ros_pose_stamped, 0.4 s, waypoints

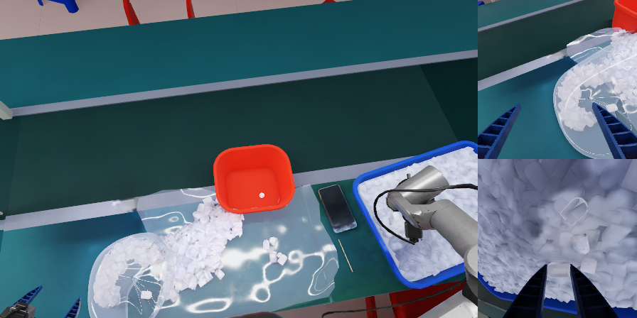R 359 -608 126, 6 -40 -91, 25 89 -38, 30. L 251 418 207, 76 -31 -57, -40 -92 -4, 102. Camera 142 -36 1115, 42 -7 -90, -16 -99 0
right_pose: {position: {x: 0.3590, y: -0.6078, z: 0.1261}, orientation: {x: 0.117, y: 0.971, z: -0.201, w: 0.057}}
right_gripper: {position: 0.0300}
left_pose: {position: {x: 0.2515, y: 0.4175, z: 0.2065}, orientation: {x: 0.865, y: -0.191, z: 0.457, w: 0.076}}
left_gripper: {position: 0.1021}

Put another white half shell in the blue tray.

right_pose: {position: {x: 0.3601, y: -0.6067, z: 0.1254}, orientation: {x: 0.113, y: 0.971, z: -0.201, w: 0.058}}
right_gripper: {position: 0.0450}
left_gripper: {position: 0.1022}
